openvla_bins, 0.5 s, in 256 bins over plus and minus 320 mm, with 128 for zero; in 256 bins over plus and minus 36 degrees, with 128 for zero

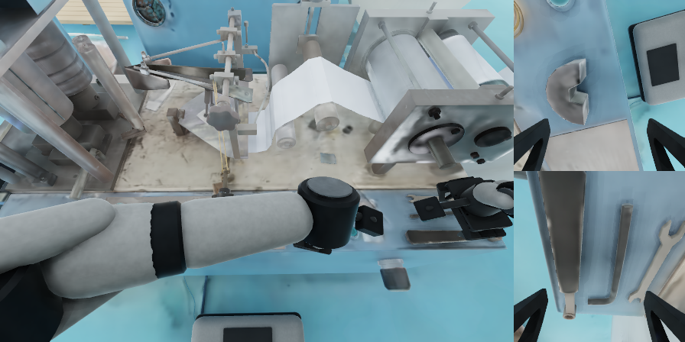R 455 104 508, 23 47 85, -8 -86 50, 79. L 121 121 474, 13 53 84, -25 84 -49, 80. Camera 561, 0 -50 -87

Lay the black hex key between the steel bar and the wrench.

done
